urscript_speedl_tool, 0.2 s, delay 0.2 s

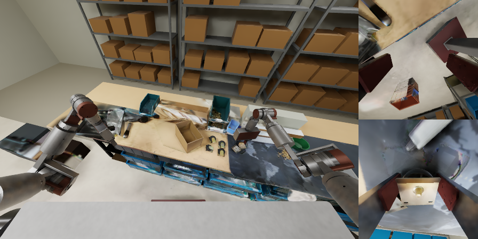R 476 811 480, 1 99 -10, 99 0 10, 51. L -410 631 400, 4 100 -1, 72 -4 -69, 84. Base. Camera 830, 0 74 67, 100 -1 0

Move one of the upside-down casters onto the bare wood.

speedl(in_tool([-0.016, 0.004, -0.017, 0.00, -0.03, 0.00]), a=5) # right
rq_move(225) # right
speedl(in_tool([0.000, 0.000, 0.000, 0.00, 0.00, 0.00]), a=5) # left
rq_move(0) # left
set_base([0.000, 0.000, 0.00])
